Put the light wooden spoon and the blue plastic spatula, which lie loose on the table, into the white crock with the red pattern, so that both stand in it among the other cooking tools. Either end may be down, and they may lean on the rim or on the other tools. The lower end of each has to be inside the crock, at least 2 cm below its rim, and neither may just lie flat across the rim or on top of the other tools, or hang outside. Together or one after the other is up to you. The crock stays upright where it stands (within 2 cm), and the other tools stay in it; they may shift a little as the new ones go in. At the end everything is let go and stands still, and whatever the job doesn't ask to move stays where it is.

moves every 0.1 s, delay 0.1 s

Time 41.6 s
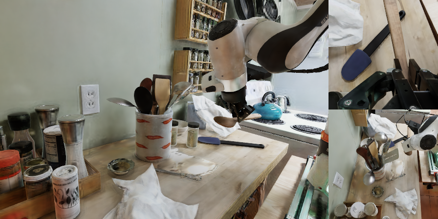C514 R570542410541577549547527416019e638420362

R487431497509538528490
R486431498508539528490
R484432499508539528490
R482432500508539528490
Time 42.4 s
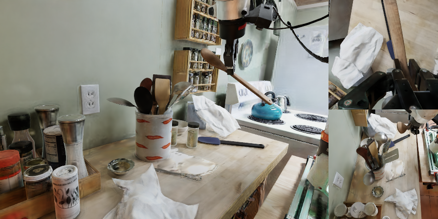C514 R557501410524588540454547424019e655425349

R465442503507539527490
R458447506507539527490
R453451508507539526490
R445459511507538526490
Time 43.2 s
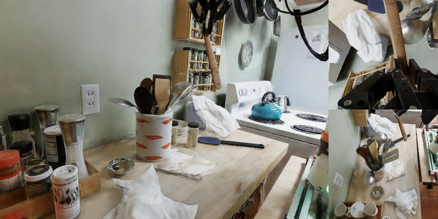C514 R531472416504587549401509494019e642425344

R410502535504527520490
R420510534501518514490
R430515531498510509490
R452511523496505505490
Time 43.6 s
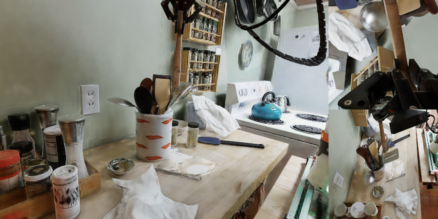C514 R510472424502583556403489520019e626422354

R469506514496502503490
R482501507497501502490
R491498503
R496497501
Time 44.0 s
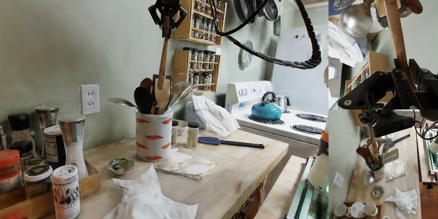C514 R501475428500584554404486523019e618421365

R498498502
R499500503
R500501503
R500502503
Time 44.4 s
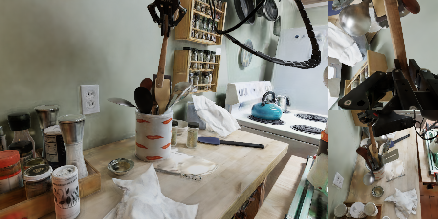C514 R500474428500584554404485523019e618421366

hold
hold
hold
hold
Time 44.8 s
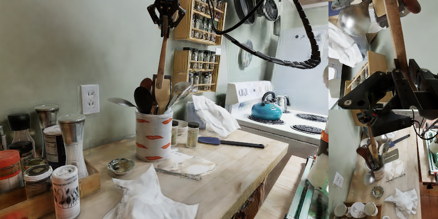C514 R500474429501585553404486524019e617421367

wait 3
R500512497501499499490
R499525494501498499490
R497543490501497498490
R495557488502497499490
R493565486
R493568485
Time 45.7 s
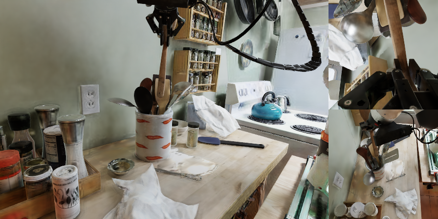C514 R500484426502584554403489521019e616421368

R494566485
R494563486
R494559486
R494556486
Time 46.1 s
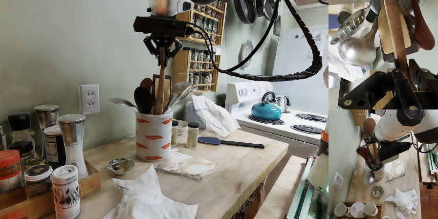C514 R499502422503583555403490521019e614422372

R493552487
R493550487
R494546487498499502490
R494544486498499502490
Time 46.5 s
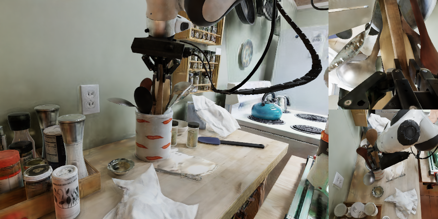C514 R498515420503583556403489521019e610423378

R495540487498499502490
R496538487
R497534488
R498531490
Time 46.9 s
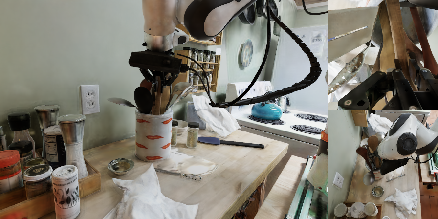C514 R497524417502583555403489521019e607425384

R499524492
R500518494
R501513495
R501510496
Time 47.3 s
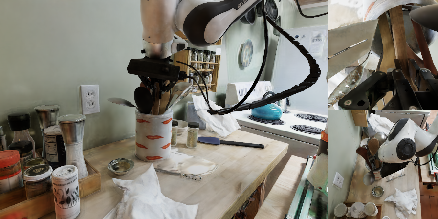C514 R496529416502584555403489521019e605426387

R502509496
R502508496
R502505497
R502502498
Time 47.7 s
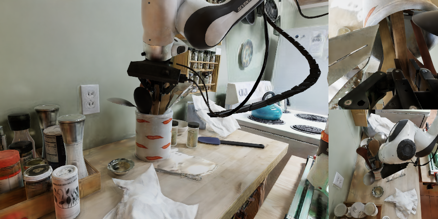C514 R496531415501584554403488521019e604426387

hold
R502498501
R502498501
R502498501
R502498501
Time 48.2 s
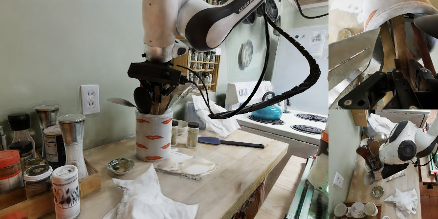C514 R496532415501584554403488520019e604426387

R501498501
hold
hold
hold
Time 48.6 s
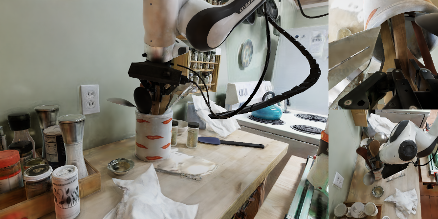C514 R496531415501584554403488520019e605426386

hold
R500500500500500500516
R500500500500500500516
R500499499500500500516
R500499499500500500507
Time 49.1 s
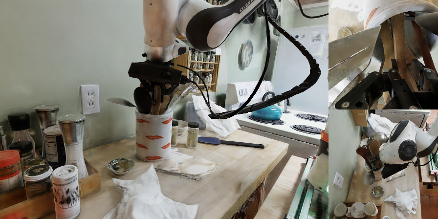C514 R496531415501584554403488520031e605426386

R500489493
R500480487
R502457474
R504437463
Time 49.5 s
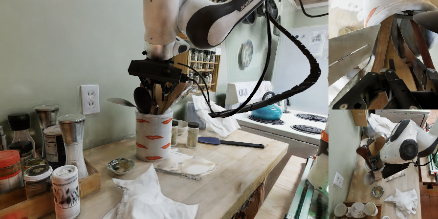C514 R496529414500584554403487521035e606425383

R524428464
R543427468501498498500
R567443484500492496500
R585459499499487494500
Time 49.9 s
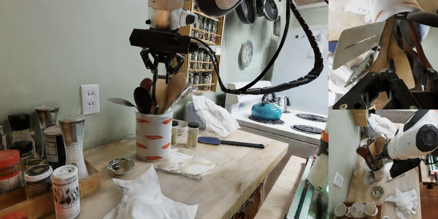C514 R501511403500586551403488520035e617422367

R590480512497479493506
R587496519494473492506
R581514523491468490507
R575527524488465489500
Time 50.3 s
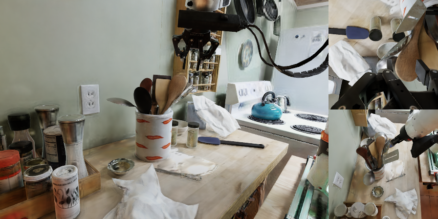C514 R522502404498588548400496505041e639423348

R568539526486463488506
R563546527486461487500
R558554528485460487506
R554558527485460486500
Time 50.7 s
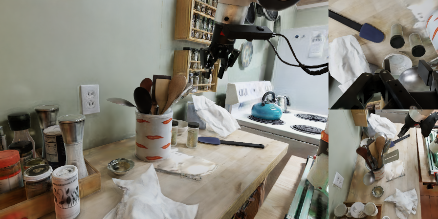C514 R547511415495594533406507466048e658427348

R549563528485459486505
R545565529485458486500
R540569532486457485500
R537573535486457484500
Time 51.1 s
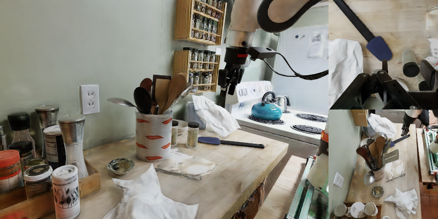C514 R561526422497599517425509435054e663427353

R533578537486458483500
R530582539486459482500
R524586540489465484500
R518589541491472486500
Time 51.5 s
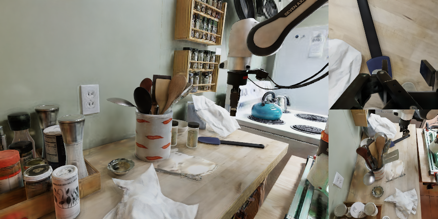C514 R574546431505600502459504409054e653421366

R508580537495481488500
R501572532498488490500
R496549523499493493500
R494530515499495495500
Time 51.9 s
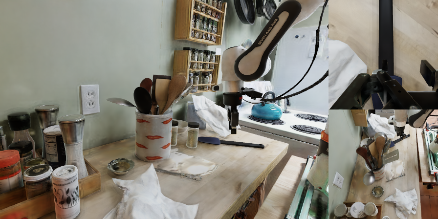C514 R579570440514599497480500402054e629420383

R495516511499497497500
R495507508500498498500
R496505506
R497505504
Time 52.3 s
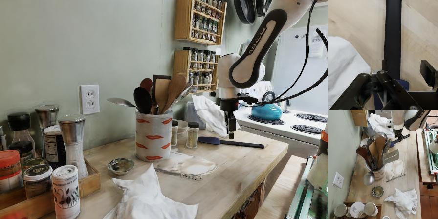C514 R579575442516599497482500402054e621422388

R498505503
R499505502
R500504502
R500502501
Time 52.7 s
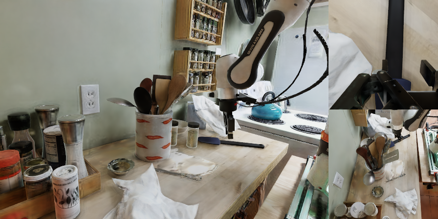C514 R578575443517599497483500401054e619422389

hold
hold
R500498499
R500498499
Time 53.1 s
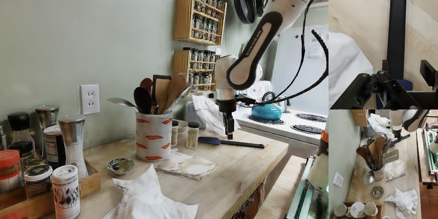C514 R578576443518598497483500401054e618422389

R500498499
R500498499
R500498499
R500498499
R500498499
R500498499
R500499498
R501499498
R501500498
R501500498
R502500498
R500508500
R498516503499502500500
R497521504
R495525505
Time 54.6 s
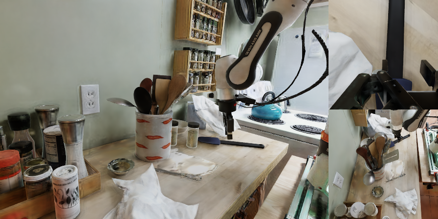C514 R578577443516599497482500402054e618423390

R496523506
R495520507
R495515508
R496511509
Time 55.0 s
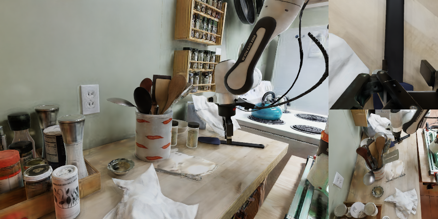C514 R577581442516599496481499402054e613424392

R496508509
R497507508
R497506508
R497506507
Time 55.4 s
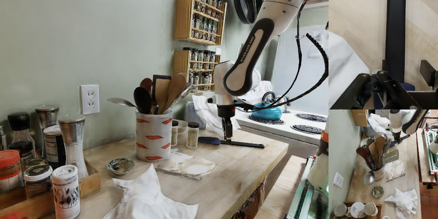C514 R577582443517599496481499402054e612425393

R498506506
R498505505
R499503503
hold
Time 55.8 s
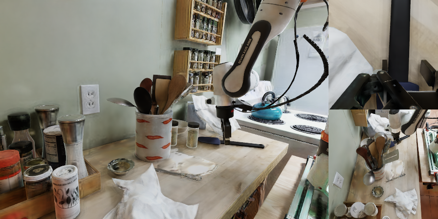C514 R576583444517598496482500402054e610426394

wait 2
R501498499
R501498499
R500498499
R500498499
R500498499
R500498499
R500498499
R500498499
R501499499
R501499498
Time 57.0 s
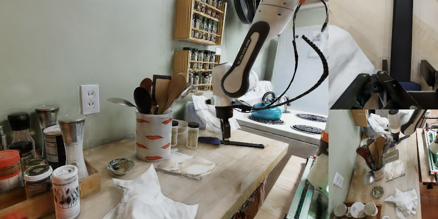C514 R576584445517598497482500402054e609426394

R501500498
R502500498
R502500498
R502500498
R501500498
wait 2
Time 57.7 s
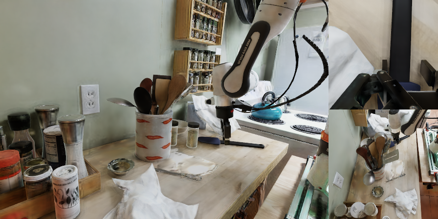C514 R576584445517598496482500402054e610426394

hold
hold
R500500500500500500460
R500500500500500500460
R500500500500500500460
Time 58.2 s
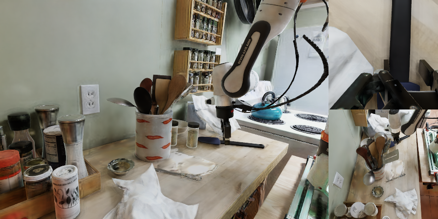C514 R576583444517598496482500402050e610426394

R500500500500500500461
R500500500500500500470
R500500500500500500470
R502495497500493500470
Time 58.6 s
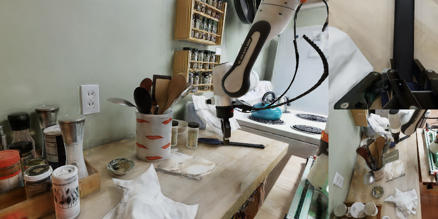C514 R576583444517598496482500402031e610426394

R504489493500486500490
R507488488501476499490
R509488484501469499490
R511491481501466497490
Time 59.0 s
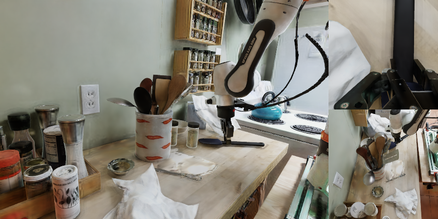C514 R578582443518598499497499400031e612425392

R510495480501464496490
R509497481503466493490
R507499482504467491490
R506499485506470488490
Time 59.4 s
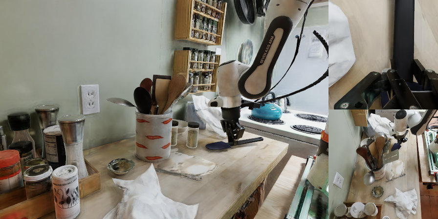C514 R581581437523597507532499405031e617423389

R506499486509473486490
R506499490513479481490
R506500492517483477490
R504502497520490474490
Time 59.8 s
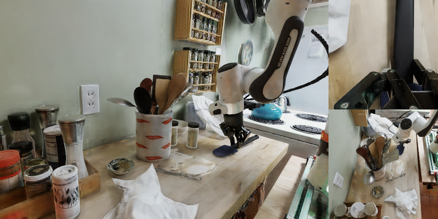C514 R583581432532592522557499418031e615423387

R500505503523495472490
R497509507522498475490
R495513509520499477490
R498504500514499484490
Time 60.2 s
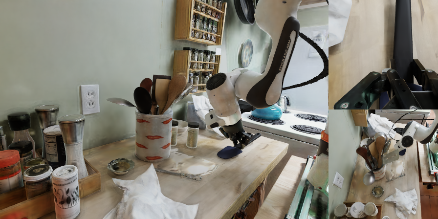C514 R585580430551576540562499421031e607425385

R502491490509499490490
R503465478507503497490
R502442468507508503490
R496421468510516511490
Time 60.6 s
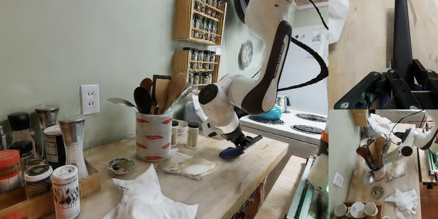C514 R586577426560567545561498421030e602427383

R491409471513522517490
R487408478516528523490
R485412484517532526490
R481418489517535527490
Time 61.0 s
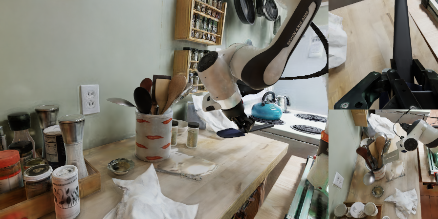C514 R583557419559570540545513412030e621420376

R476422492517537527490
R470424496517538527490
R467425499517539527490
R463427501517539526490
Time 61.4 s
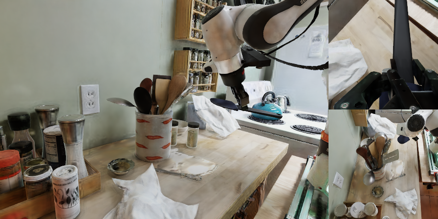C514 R576535416551579533505535407030e643419371

R461428503517540526490
R458430504516540525490
R456431504516540525490
R453433504516540525490
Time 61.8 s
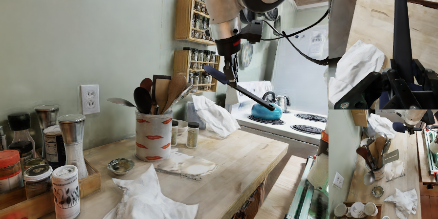C514 R566514417539587530459545420030e651421366

R451435504515540525490
R447438503515540525490
R444440503514540525490
R439446502514540524490
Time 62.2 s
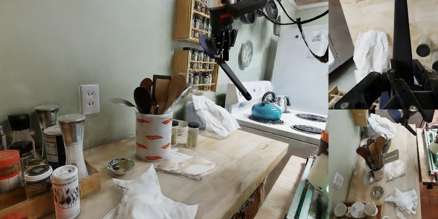C514 R553495419524591533422538451030e651421363

R433451501513540524490
R423462502512539524490
R415470503512539524490
R408489512511533521490
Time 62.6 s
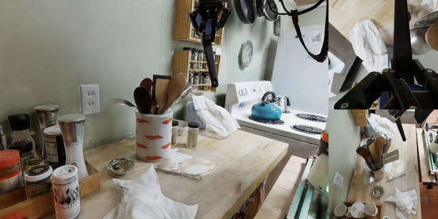C514 R537479418513591540402518490030e645420361

R402505521510528517490
R415519528506520511490
R429527533503513507490
R451520527501508504490
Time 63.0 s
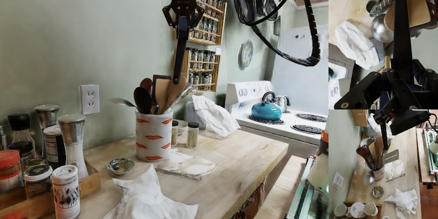C514 R513478421508588547402498520030e627419368

R468510518500505503490
R479501509500503502490
R485496504
R488496503
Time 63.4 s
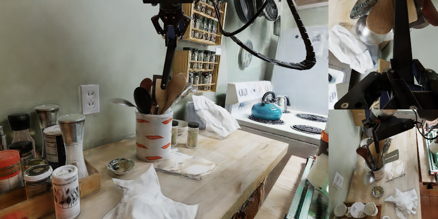C514 R506482426509588546403496525030e618421373

R489499503
R491501503
R493503503
R496503502
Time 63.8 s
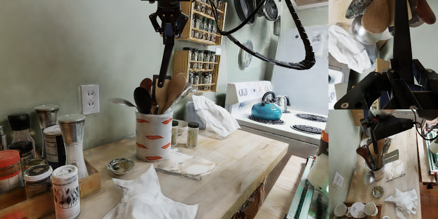C514 R504481427507588547403495525030e617421374

hold
R502499499
R503498498
R503498498
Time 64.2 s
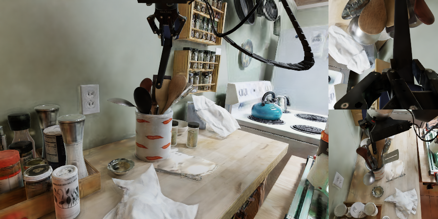C514 R502482428508588547404495526030e615421375

R503498498
R503499499
R503499500
R502499500
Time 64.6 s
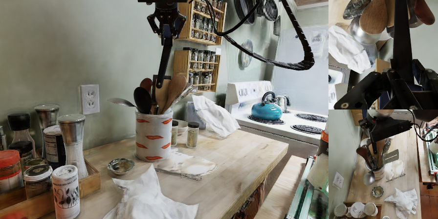C514 R503482427508588547404495526030e615421375

R502499500
R502499500
R502500500
R502501500
R502501500
R502502500
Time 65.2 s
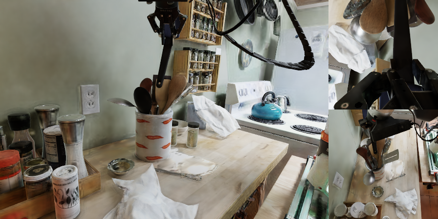C514 R503481427508588547404495526030e616421375

R502502500
R502502500
hold
hold
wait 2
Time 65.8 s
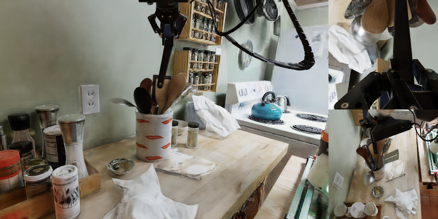C514 R503482427509588547404496526030e616421375

hold
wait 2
R496511497501499500490
R495522494501498499490
R492537490
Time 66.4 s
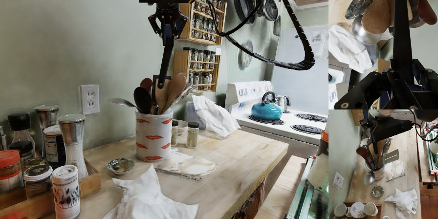C514 R504483427509588547403496526030e616421375

R490548488502498500490
R488555487
R487557486
R487555486
